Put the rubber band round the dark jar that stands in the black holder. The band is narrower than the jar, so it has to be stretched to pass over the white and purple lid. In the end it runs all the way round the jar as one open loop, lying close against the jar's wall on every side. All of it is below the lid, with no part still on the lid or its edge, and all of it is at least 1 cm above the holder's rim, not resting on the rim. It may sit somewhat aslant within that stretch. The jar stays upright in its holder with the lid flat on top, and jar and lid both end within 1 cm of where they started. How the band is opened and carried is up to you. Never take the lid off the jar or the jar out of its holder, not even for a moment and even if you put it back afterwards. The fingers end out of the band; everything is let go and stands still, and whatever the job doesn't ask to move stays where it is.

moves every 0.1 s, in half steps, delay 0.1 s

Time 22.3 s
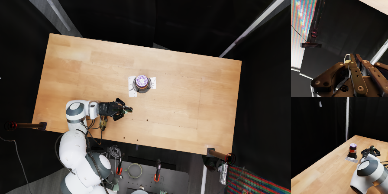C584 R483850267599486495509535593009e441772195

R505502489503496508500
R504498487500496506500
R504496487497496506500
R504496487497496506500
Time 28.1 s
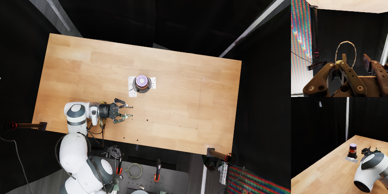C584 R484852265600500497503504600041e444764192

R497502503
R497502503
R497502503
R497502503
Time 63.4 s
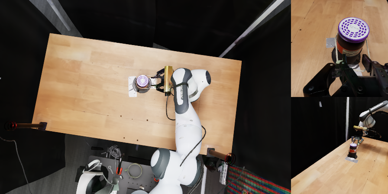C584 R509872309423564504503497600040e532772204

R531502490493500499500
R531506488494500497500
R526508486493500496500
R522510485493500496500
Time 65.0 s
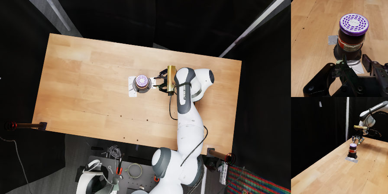C584 R512873308423564502503501600040e533774205

hold
hold
hold
hold
hold
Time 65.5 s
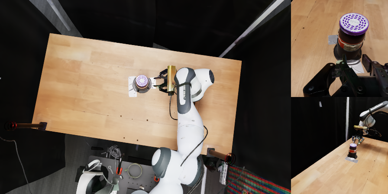C584 R513873307423564502503501600040e533774205

hold
R506480500500500497516
R514462500500500494516
R521440498501500490540
R527422495500500489535
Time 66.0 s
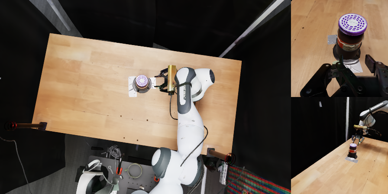C584 R515869309425566503503499600064e532772204

R524426489498498490528
R519438485497498492519
R509462484497498494510
R504482484
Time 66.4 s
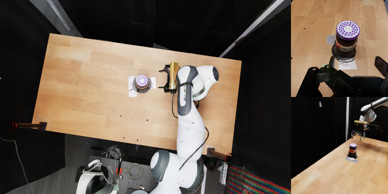C584 R518860309428569503503499600088e531768202

R498496484
R497500483
R497500483
R495500485
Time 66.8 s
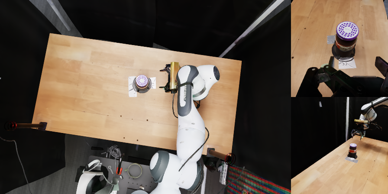C584 R518860309428569503503499600088e531767202

R497500486
R497498489
R498498490
R500496494
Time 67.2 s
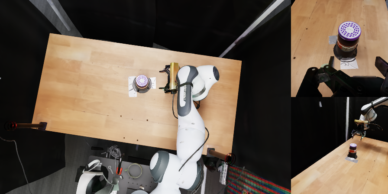C584 R517860308428569502503500600088e531767202

R500496497
hold
hold
hold
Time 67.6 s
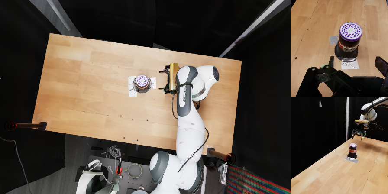C584 R517859307428570501502500600088e530766201

hold
hold
hold
hold
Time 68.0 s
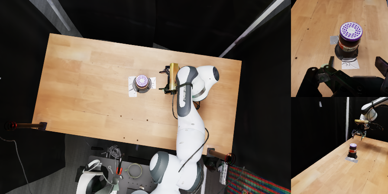C584 R518860307428570502502500600088e530766201

hold
hold
hold
hold
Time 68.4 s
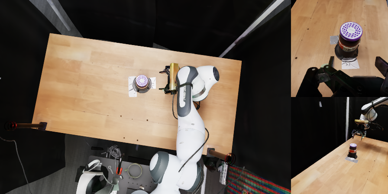C584 R518860307428570502502500600088e530766201

hold
hold
hold
hold
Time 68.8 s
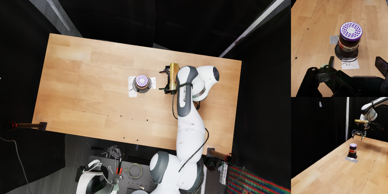C584 R518860307428570502502500600088e531766201

done
